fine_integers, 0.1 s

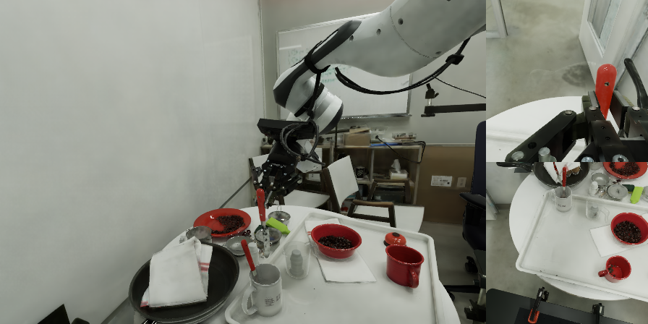R 634 151 321, -3 86 -50, 99 8 9, 16. Camera 392 564 534, 56 -79 -25, -83 -56 -7
63409,15149,32073,-14809,-17001,-9518,1555

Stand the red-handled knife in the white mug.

65695,15268,31854,-14344,-15722,-9279,6
